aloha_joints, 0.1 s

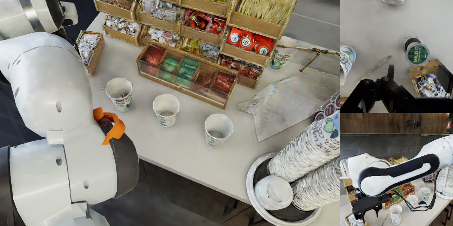R joints 13 34 39 -79 -22 105 56, 522 466 171, -1 -1 -100, 7 100 -1, 65. Camera 196 -82 848, 41 22 -88, 46 -89 0
[0.227, 0.586, 0.686, -1.380, -0.379, 1.841, 0.979, 0.74]

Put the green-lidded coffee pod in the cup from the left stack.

[0.265, 0.648, 0.654, -1.403, -0.410, 1.929, 1.012, 0.75]
